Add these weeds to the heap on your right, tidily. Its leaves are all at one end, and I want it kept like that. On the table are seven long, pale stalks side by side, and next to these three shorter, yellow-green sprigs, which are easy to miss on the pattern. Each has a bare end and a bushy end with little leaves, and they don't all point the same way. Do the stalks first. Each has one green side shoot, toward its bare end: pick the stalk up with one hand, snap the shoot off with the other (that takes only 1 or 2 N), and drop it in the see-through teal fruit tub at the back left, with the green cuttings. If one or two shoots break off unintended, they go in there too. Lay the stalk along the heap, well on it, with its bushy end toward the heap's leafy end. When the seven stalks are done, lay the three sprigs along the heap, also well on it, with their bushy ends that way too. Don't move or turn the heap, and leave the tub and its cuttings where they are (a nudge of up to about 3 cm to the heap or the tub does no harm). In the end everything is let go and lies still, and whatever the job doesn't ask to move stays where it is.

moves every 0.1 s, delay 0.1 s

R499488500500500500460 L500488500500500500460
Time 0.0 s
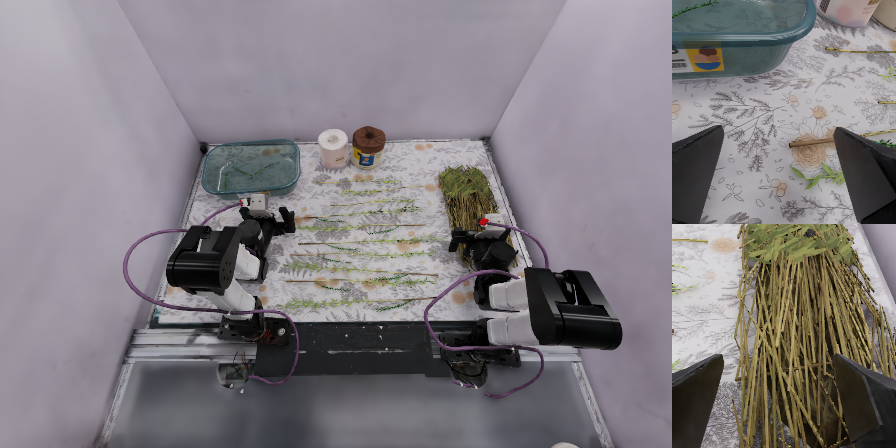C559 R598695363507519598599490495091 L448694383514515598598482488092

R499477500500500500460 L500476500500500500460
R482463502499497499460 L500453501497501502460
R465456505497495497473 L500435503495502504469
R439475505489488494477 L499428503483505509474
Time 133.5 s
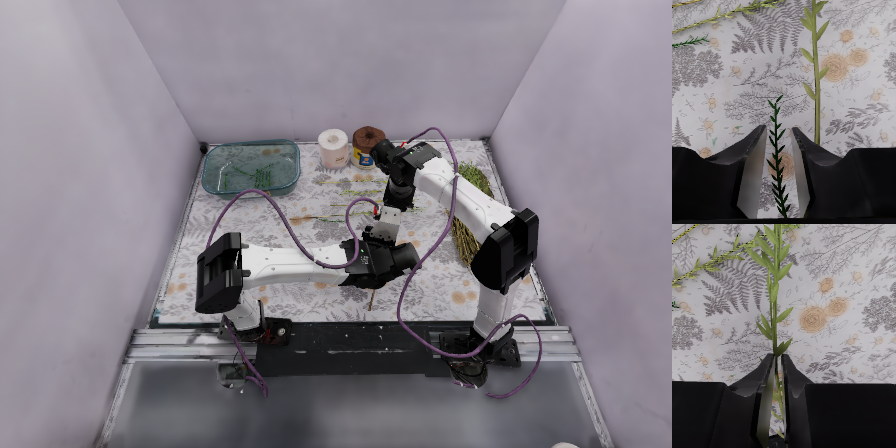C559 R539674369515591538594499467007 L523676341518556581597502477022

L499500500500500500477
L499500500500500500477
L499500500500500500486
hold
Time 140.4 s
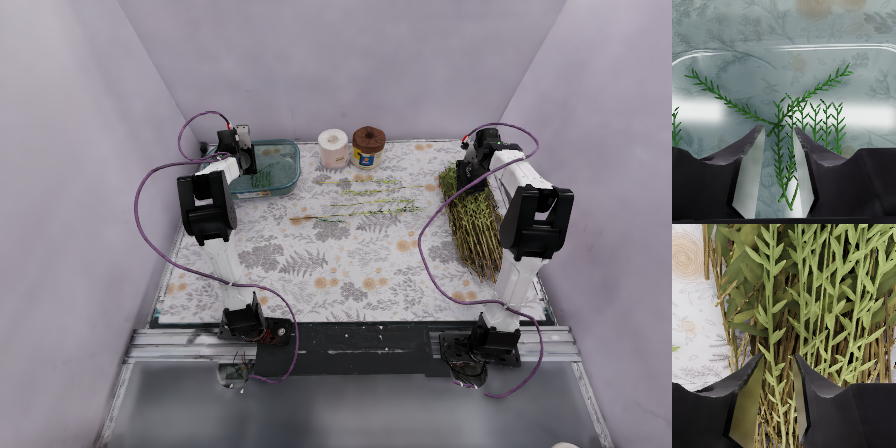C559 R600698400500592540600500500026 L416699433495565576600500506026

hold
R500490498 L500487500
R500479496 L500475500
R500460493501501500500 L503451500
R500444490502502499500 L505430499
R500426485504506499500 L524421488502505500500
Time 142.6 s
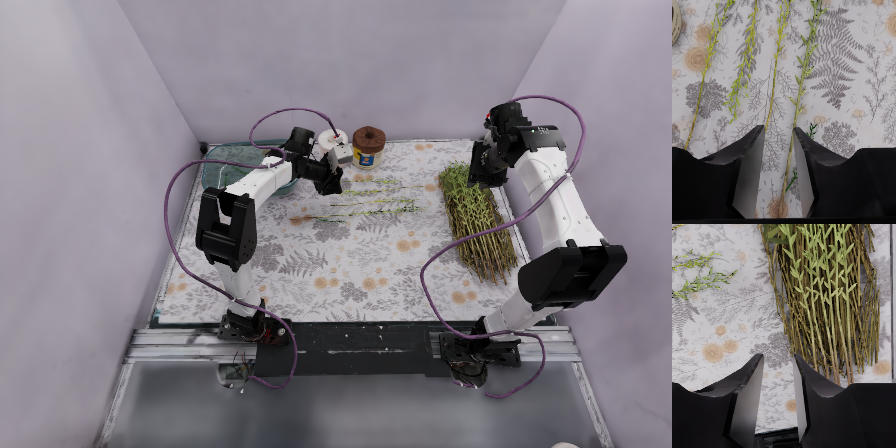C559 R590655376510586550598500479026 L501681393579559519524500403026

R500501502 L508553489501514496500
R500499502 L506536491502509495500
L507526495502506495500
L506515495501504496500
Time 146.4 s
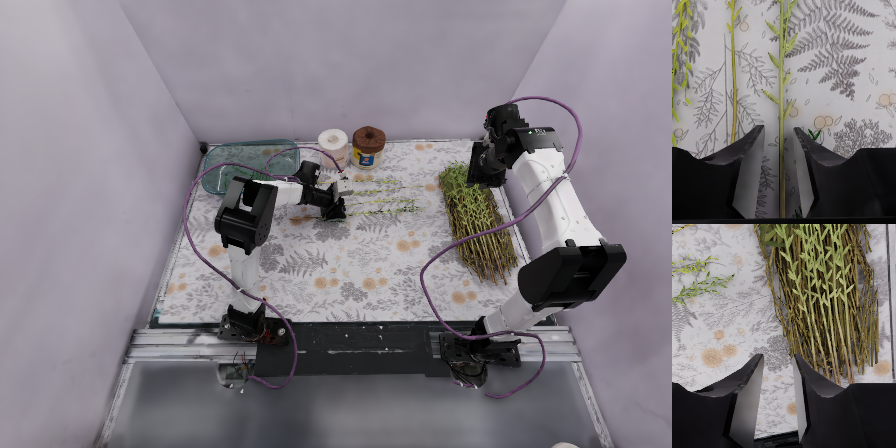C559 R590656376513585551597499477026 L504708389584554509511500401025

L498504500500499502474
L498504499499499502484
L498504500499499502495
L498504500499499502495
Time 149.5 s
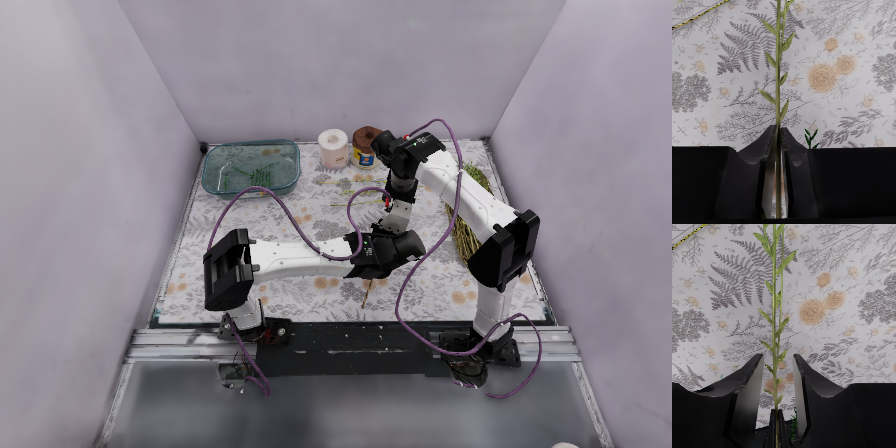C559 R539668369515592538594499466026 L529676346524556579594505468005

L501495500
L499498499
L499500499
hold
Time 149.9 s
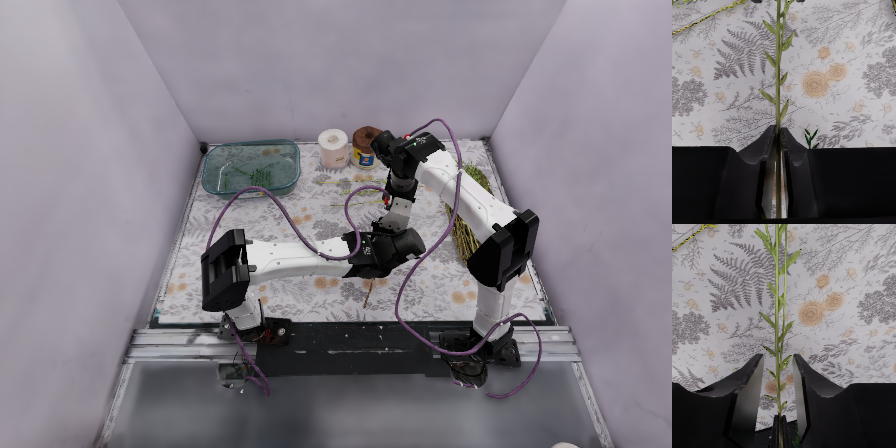C559 R539668369515591538594499465026 L529674346526555580595502468005

L499502499
L499502499
L499502499
L499502500
L499502500
L499502500
L499502500
L499502500
L499502499
L499502499
L499502499
R500507501 L499502500
R500514501
R500521501
R499523501
R497515503
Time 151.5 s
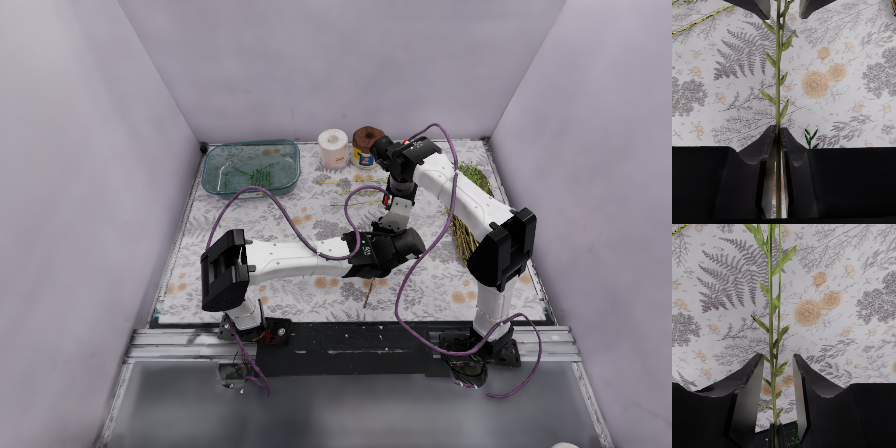C559 R540672368517592535594496465026 L529674346526555580595502468005

R496508504504500502500
R496500504504500503500
R497497504504500503500
R499495503503500502500
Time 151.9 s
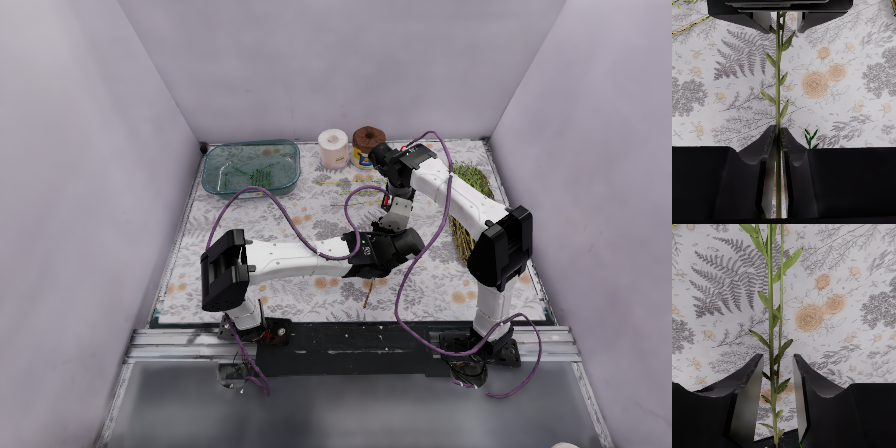C559 R540678368517592535594495465026 L529674346526555580595502468005

R499495502503500502500
R499495501503500502500
R499495501503500502500
R499495500
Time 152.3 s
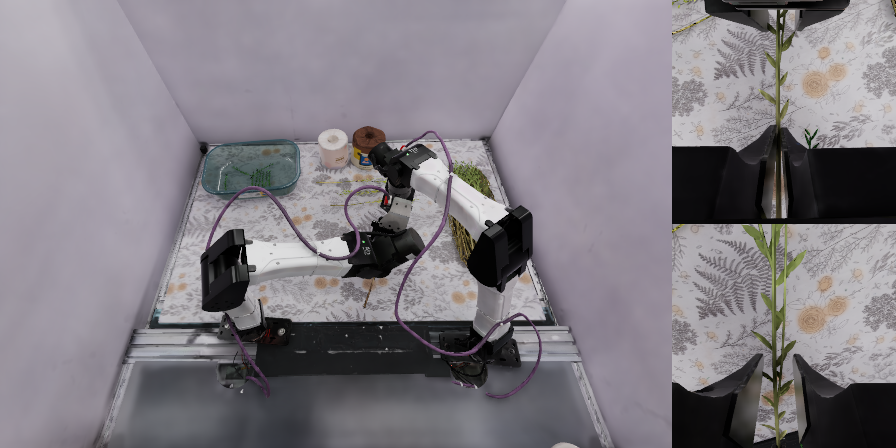C559 R539678369517592535594496465026 L529674346526555580595502468005

R500495500
R500497501
hold
hold
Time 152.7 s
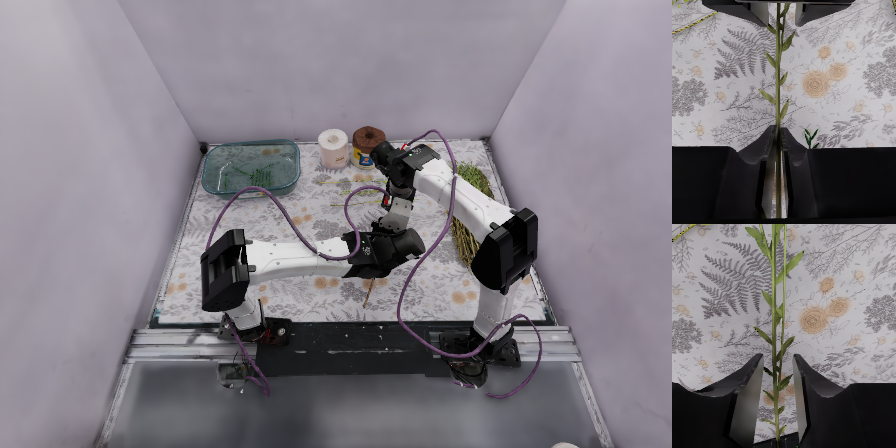C559 R539676369515591538594499465026 L529674346526555580595502468005

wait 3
R500502499
hold
hold
R500501500499500499474
R500501500499500499475
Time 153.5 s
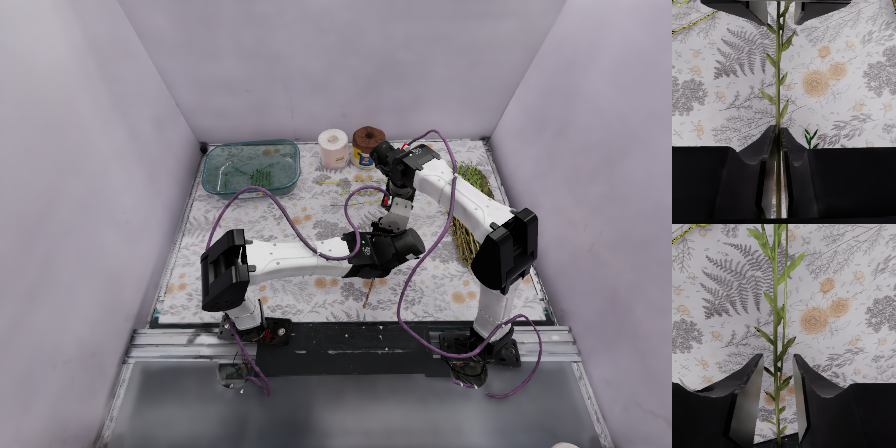C559 R539676369515591538594499465022 L529674346526555579595502468005

R500501500499500500483
R501501500499500499494
R501501500499500499495
R500501499499500499495
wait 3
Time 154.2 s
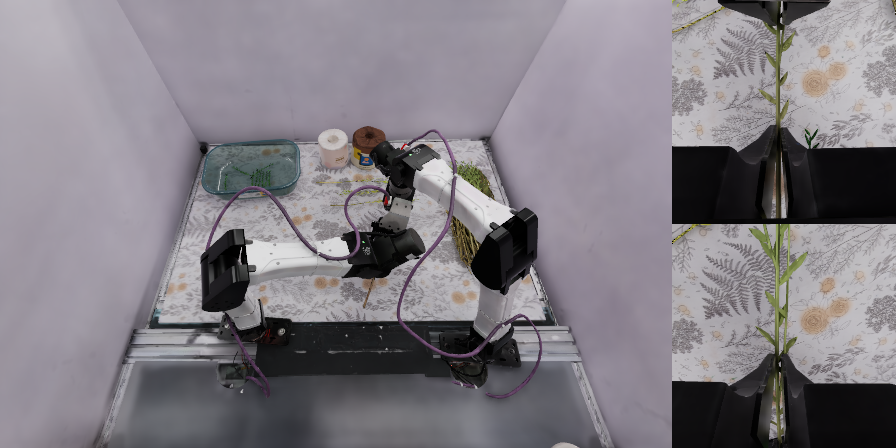C559 R539676369515591538594499465006 L529674346526555579595502467005

hold
L500500500500500500519
L500500500500500500519
L500500500500500500517
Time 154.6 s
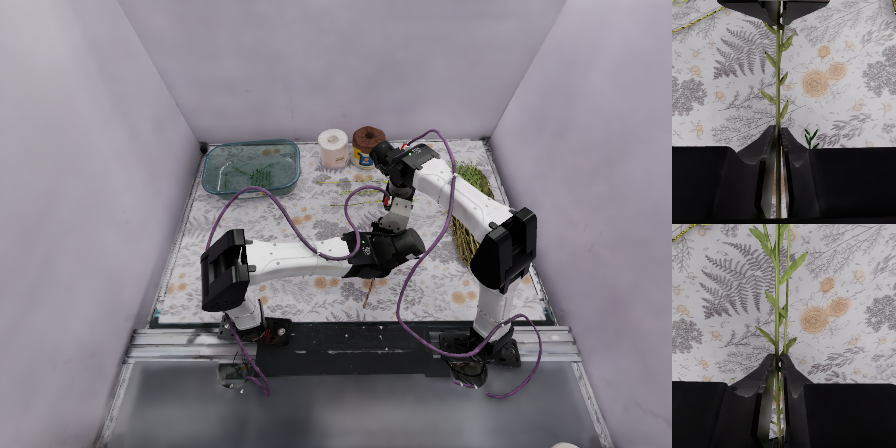C559 R539676369515591537594499465006 L529674346526555579595502467014

hold
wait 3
L501492497500502500500
L502485495500504501500
L507484485499507501500
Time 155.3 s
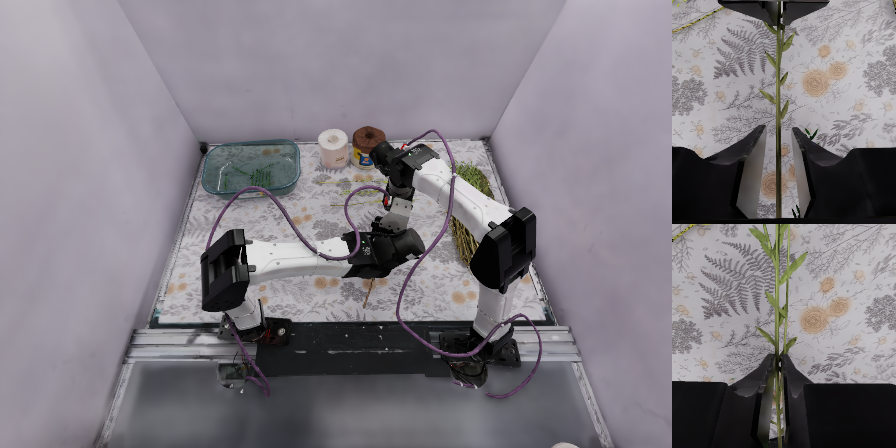C559 R539676369515592537594498465006 L529674346526555579594503467023

L513483475499510499500
L517483472499510497500
L516485474499509497500
L512486485499506497500
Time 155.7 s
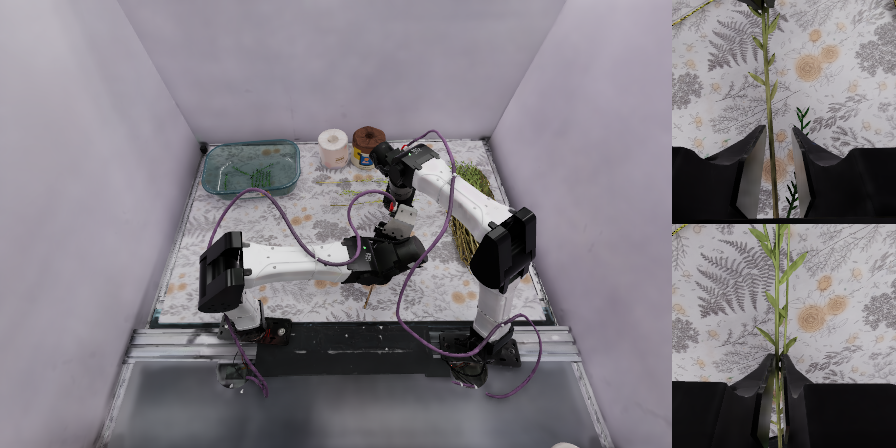C559 R540676368516592536594497465006 L530673340530557577592505461023

R497499505 L511487490499504496500
R497499506503500502495 L511487492499503496500
R496498506503500502495 L511487493499503495500
R496499505503500502495 L511487493499503495500
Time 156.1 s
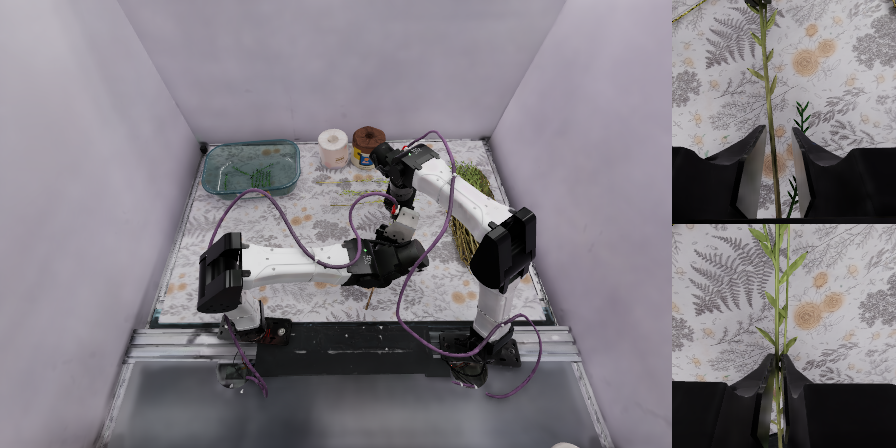C559 R540677367517592535594496465006 L530673338530557576591507459023

R497499504 L512487493499503495500
R497499504 L511487494499503495500
R498499504 L510489495499502495500
R499499502 L506494497500501496500
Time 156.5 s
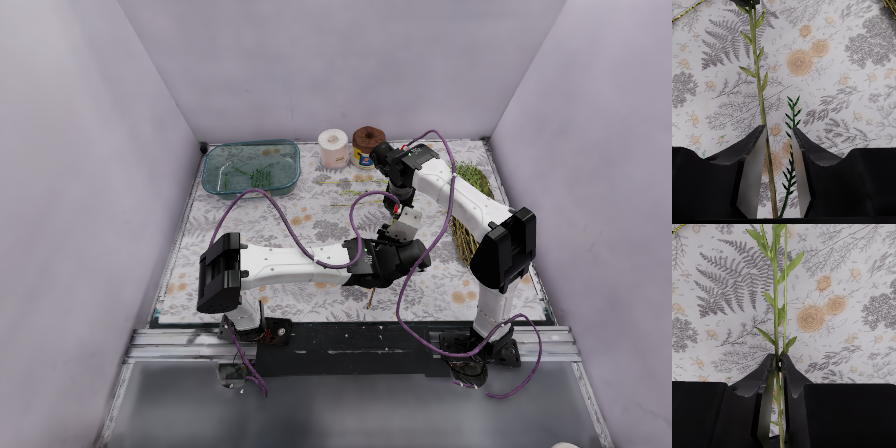C559 R539676369515591538594499465006 L532671337533557575590504457023

R504501494 L500498504
R506502490496499497495 L497501506
R506502490496499497495 L496502506
R506501491496499497495 L496503504
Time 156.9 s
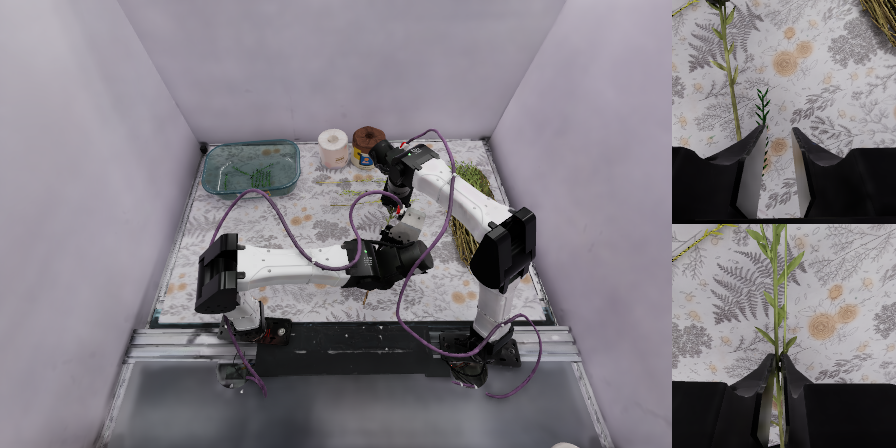C559 R538676371514591540594501465006 L534669335537557574589501455023

R506501492497500498495 L496503504
R504500495 L496503504
R502499497 L496503504
R500497499 L496504504
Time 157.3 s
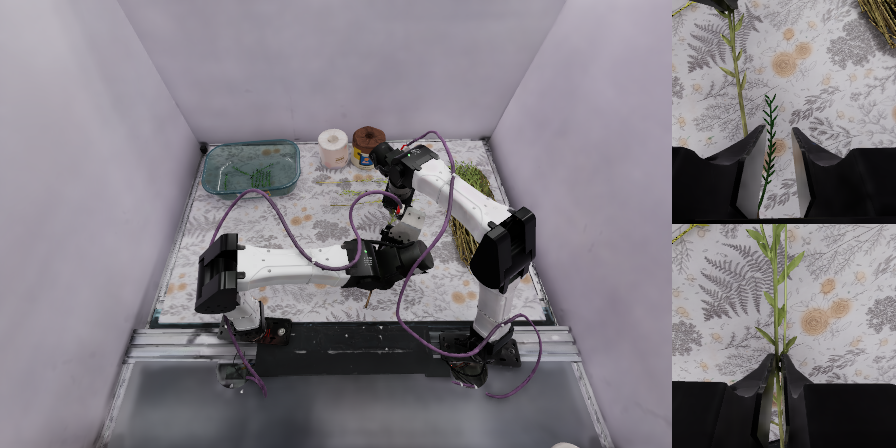C559 R539677369516591537594498465006 L534669335537556574589501455023

R500497500 L496504503
R499497501 L497503502
R499497501 L498502501
R499497501
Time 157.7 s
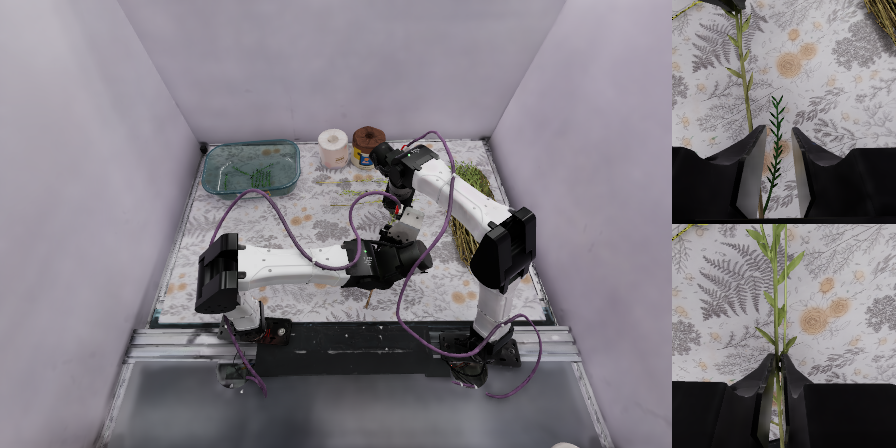C559 R539677369516591537594498465006 L534670336535556575590502456023

hold
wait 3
L501504506499499501500
L503506512499497501500
L503509511
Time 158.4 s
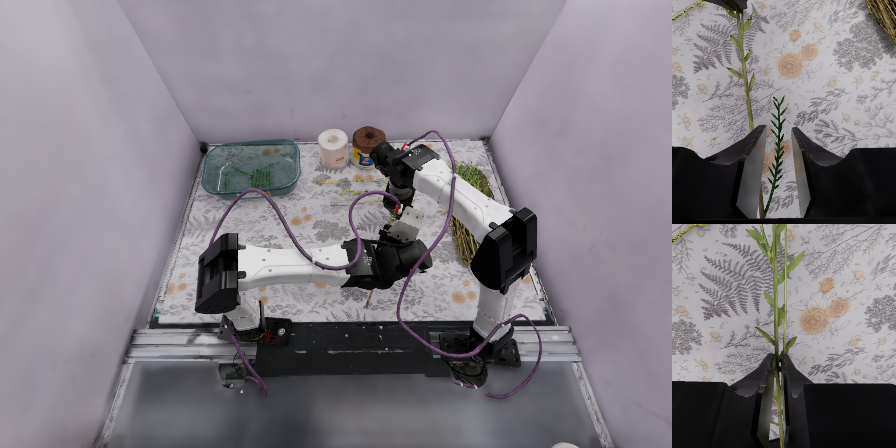C559 R539676369516591538594499465006 L533670337535556575590502457023

L505512506
L508514501
L507517499
L506519499
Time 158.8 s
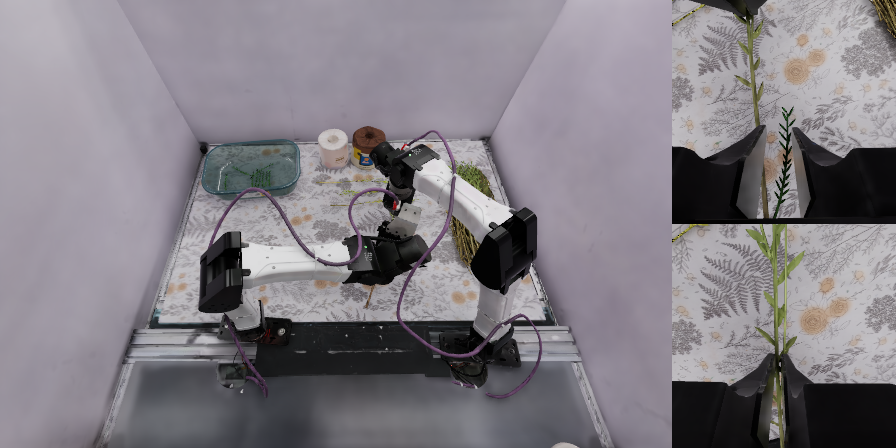C559 R539676369516591538594499465006 L533671340533556576591502459023

L505519499
L506513499
L505510499
L504509498
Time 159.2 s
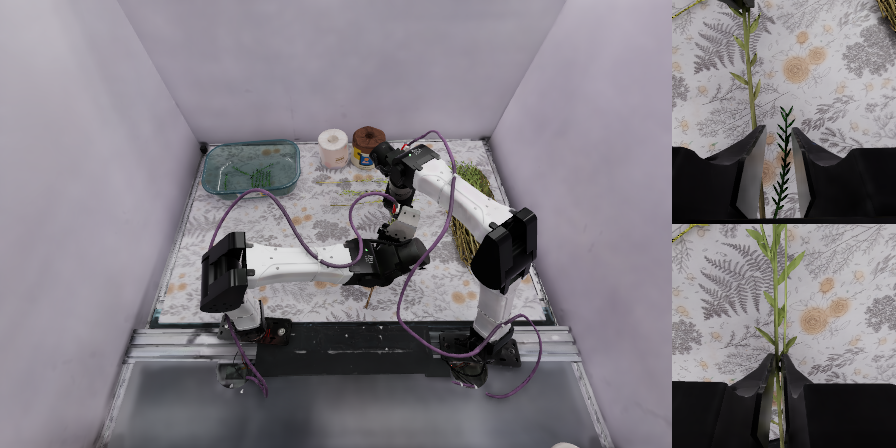C559 R539676369516591538594499465006 L533674340533556576591502459023

L504509498
L503509498
L503508498
L502505498
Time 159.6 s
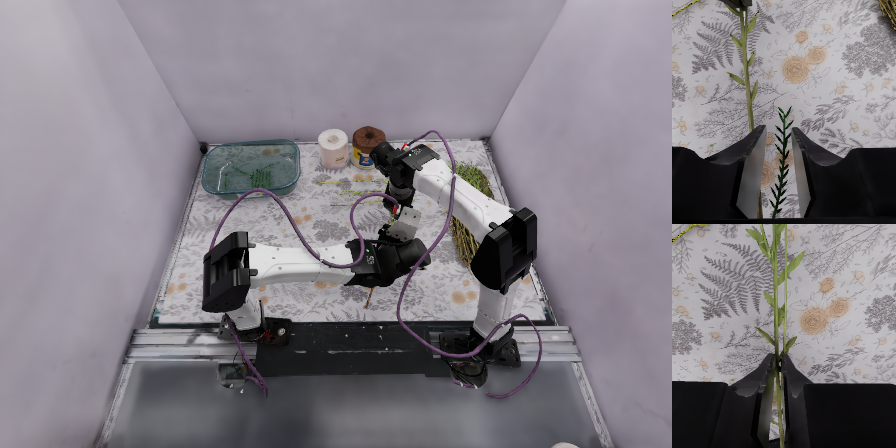C559 R539676369516591538594499465006 L534675340533556576591502459023

L501503498
L501501498
L501501498
L501501498
L501501498
hold
L501500499500501500477
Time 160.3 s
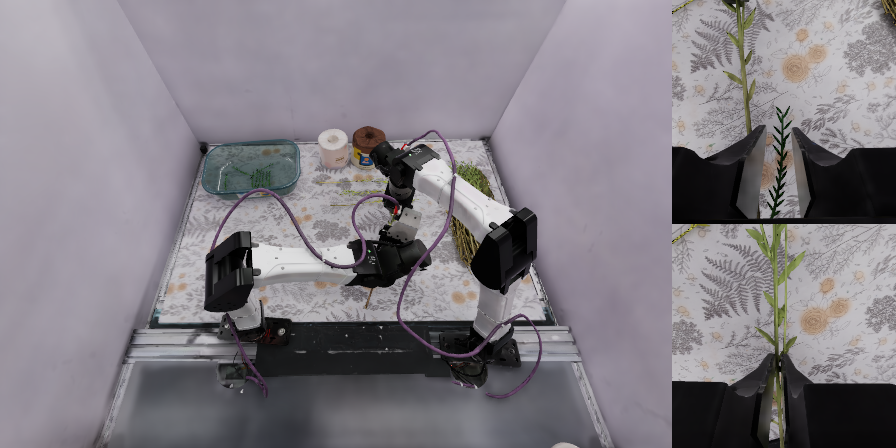C559 R539676369515591538594499465006 L534676340532556576591502459023

L500500499500500500477
L500500500500500500486
hold
hold
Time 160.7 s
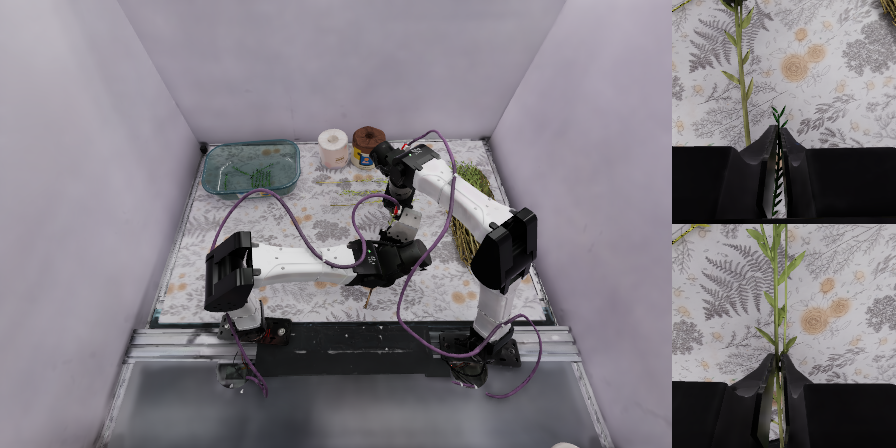C559 R539676369515591538593499464006 L534676340533557576591502459004

hold
L505500495500508500496
L511500491500517500496
L517499484500523500496
L521494479500526499496
L522489475500518498496
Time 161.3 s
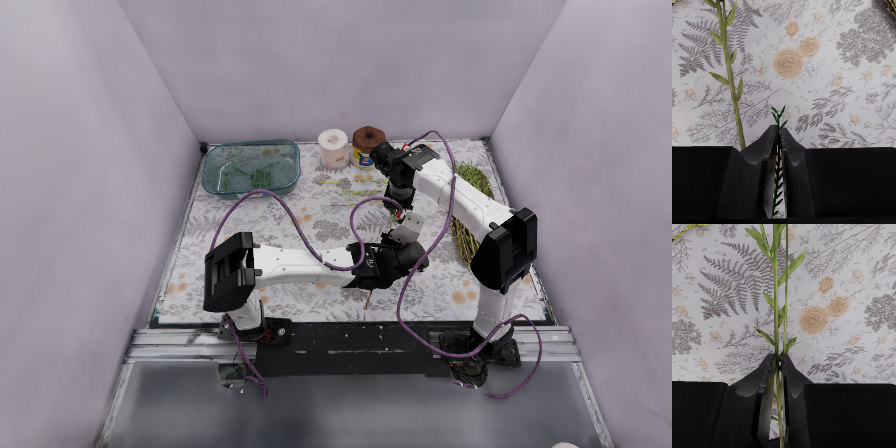C559 R539676369516591537593498464006 L536679338539557572587504450004

L520487473500509497496
R499500502 L514477473500499497496
R498500504 L510467477500492497496
R498500504 L497449485501485497496
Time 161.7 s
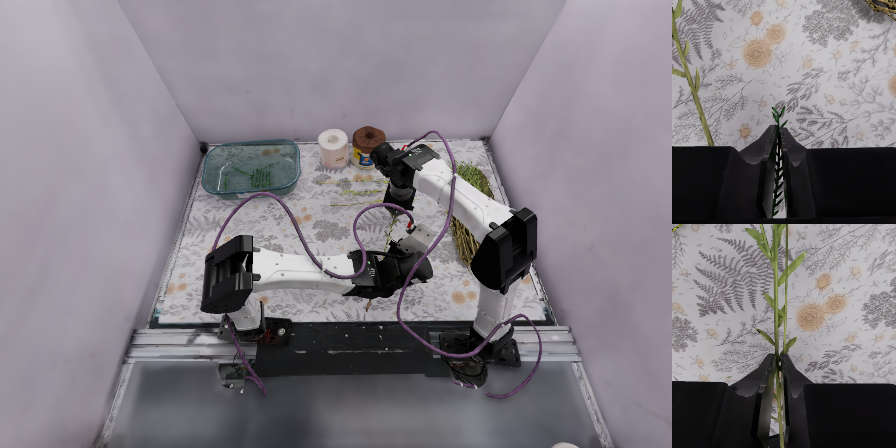C559 R540676368516592536594498465006 L541677330547558567581503441005

R499500503 L484439488502481499496
L453452502501479501496
L427470515501479503496
R510501507499499499495 L407491533501482505496
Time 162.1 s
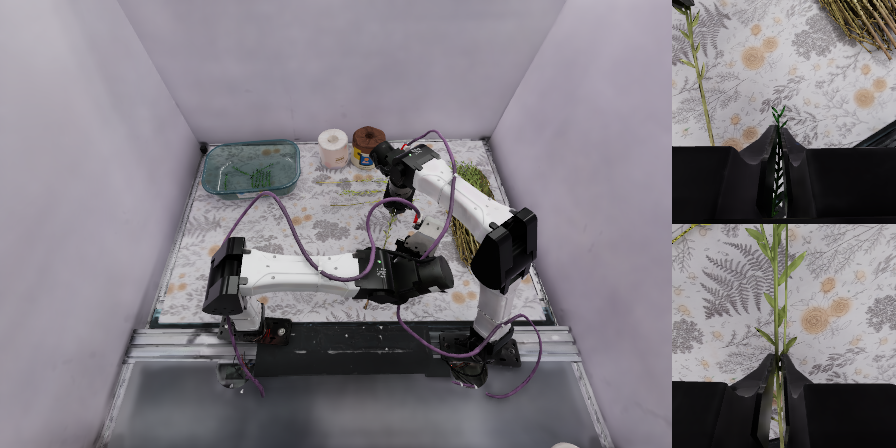C559 R539676369515591538594499465006 L540663325541557571587499452005

R519501515499498499495 L402493545501485503496
R535501531499495499495 L411490555502487500496
R547502543499493500495 L423492556501491500496
R557504551498488500495 L434497555500495500496
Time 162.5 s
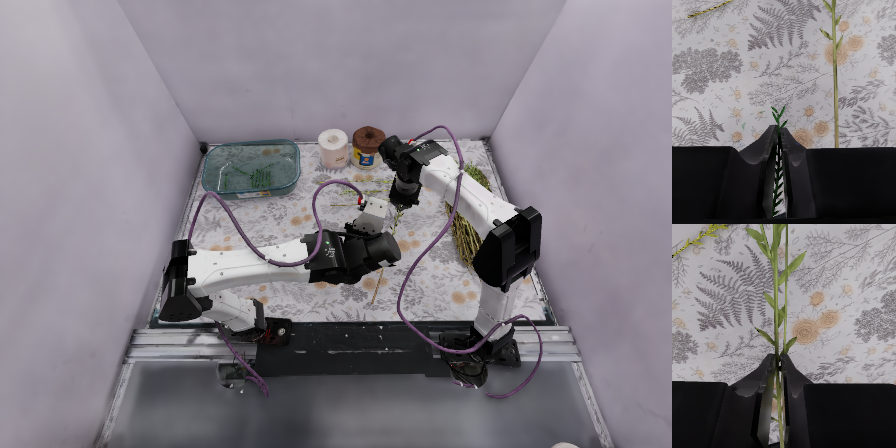C559 R546675374516591539593499465006 L510662339524559577595502469005

R561509554497484500495 L441500556499498500496
R565514550496480500495 L444500557500499500496
R567515546495477500495 L448498558500500499496
R570513536496476501495 L450497558501501499496
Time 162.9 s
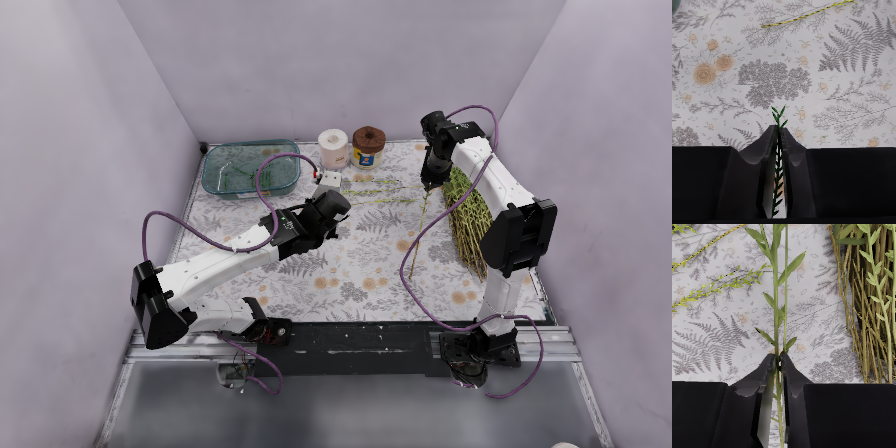C559 R569673391514590541595499470006 L487665357513562578598502482005

R572511529496476501495 L452497559501502498496
R570514514496477502495 L452498560502503498496
R567516505496478502495 L453501562502503499496
R557528498496480503495 L453499564502503499496
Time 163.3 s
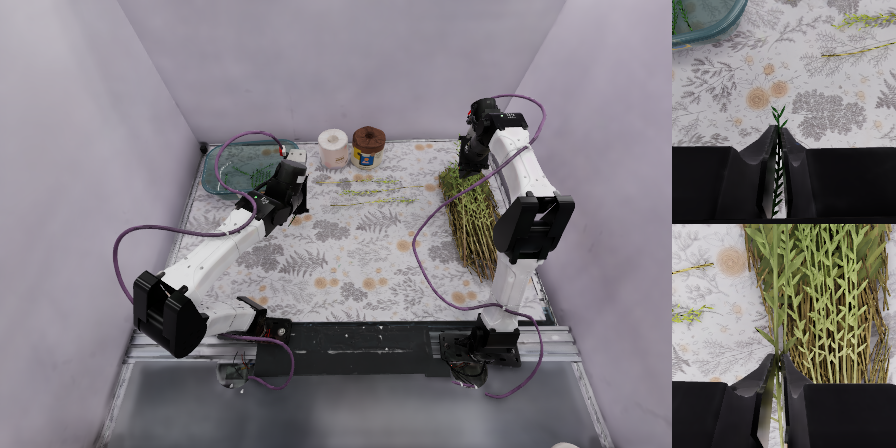C559 R596673399510590542598497483006 L466668375505564576600502492005

R547537498497482503495 L454492567504502499496
R529550499497485503495 L453483572507502498496
R516554501498487504495 L451480573508501499496
R502551505500490504495 L449482572508501499496
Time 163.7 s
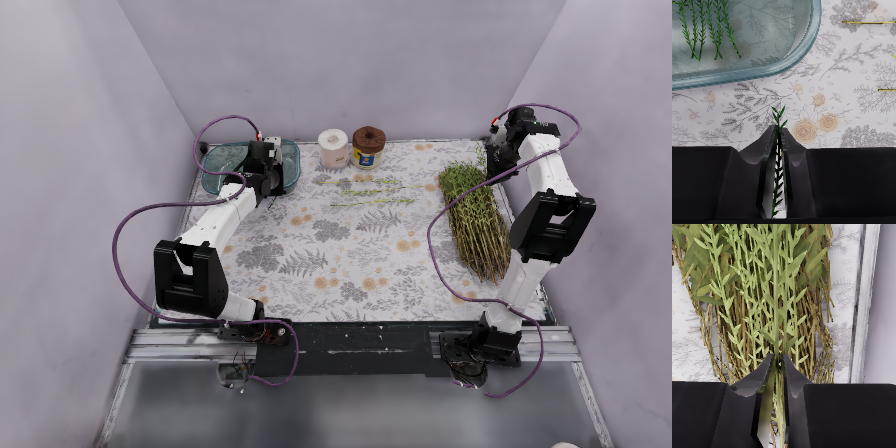C559 R614681396506592539600496492006 L448673393500569573600501498005

R496545508501492504495 L447484572507500500496
R495537509502494504495 L445487571507500500496
R494531508502496504495 L444487570507500500496
R494525506501496504495 L447500564506501500496
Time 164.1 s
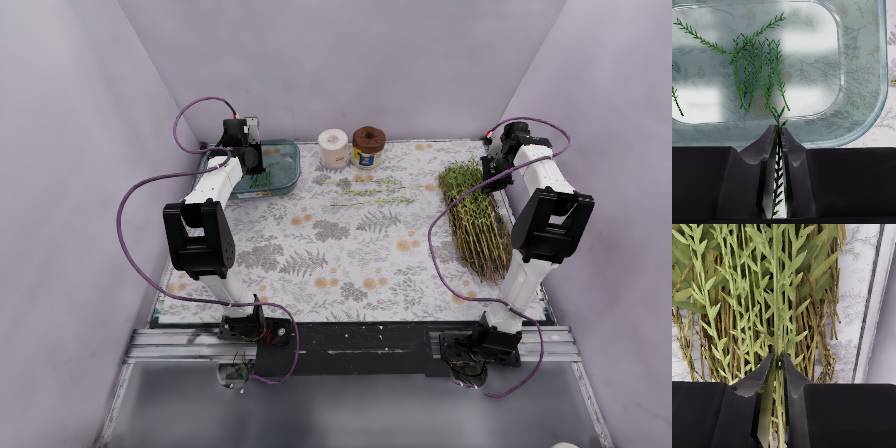C559 R615691397504592540600496498006 L430675414497568573600501504005

R493521503499497504495 L451511558505501501496
R493517502499497504495 L466528542504502501496
R493517501498497504495 L478537531504502501496
R493518500497497504495 L489533520506502501496
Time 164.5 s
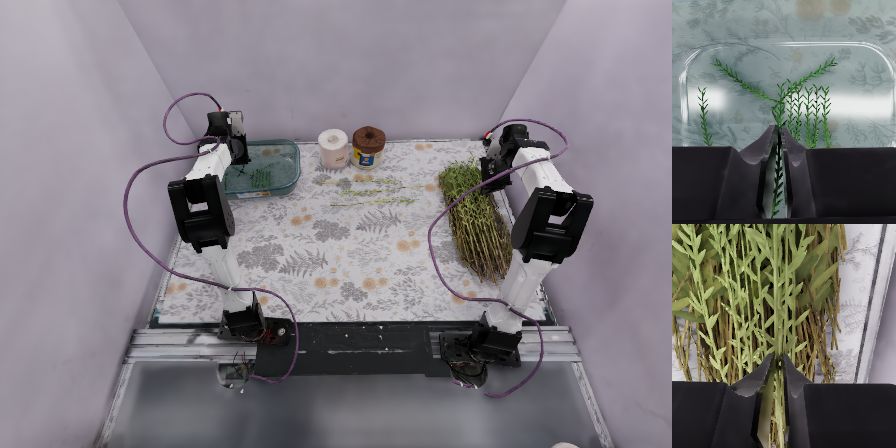C559 R615692398504591542600496498006 L415685428494570572600501508005

R493518499497497504495 L495528515508503501496
R494516498497497504495 L496522512508503501496
R496512498498498503495 L496515512508502501496
R497505499 L495503513507502501496
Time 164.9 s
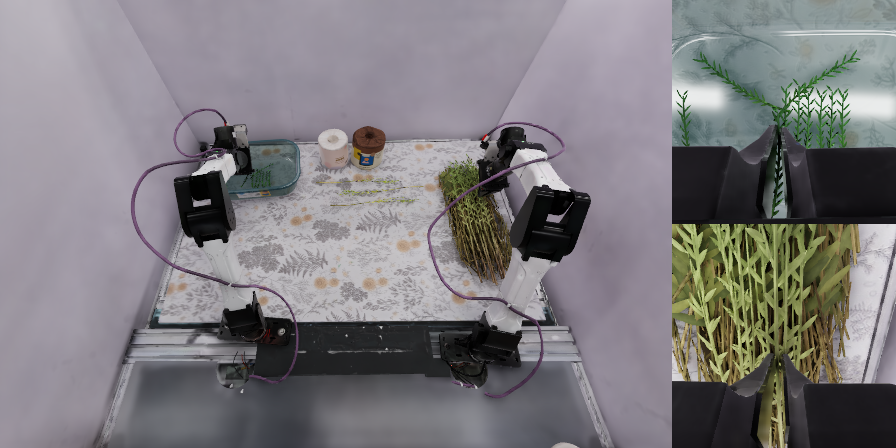C559 R614696398501592540600499500006 L415698430494570571600501508005

L495495512507502501496
L495490510506502501496
L496490509506502501496
L496491507505502501496
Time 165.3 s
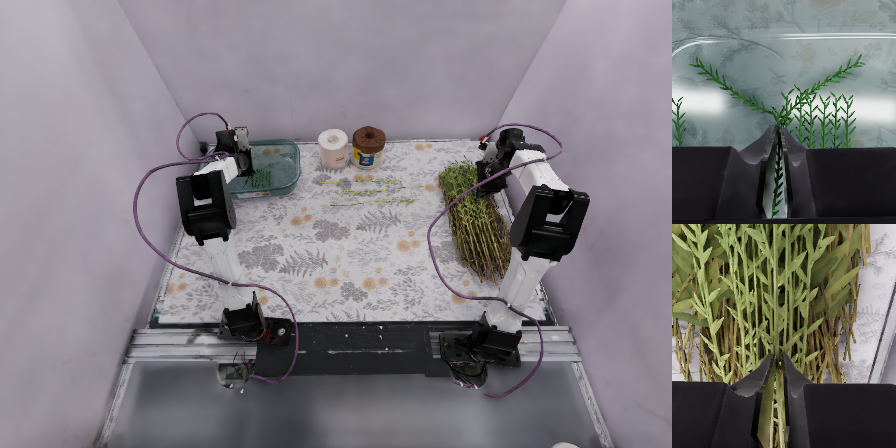C559 R614697398499592540600500501006 L415700431494568573600501508005

L496492506504502500496
L497493505503502500496
L498495503
L499496503
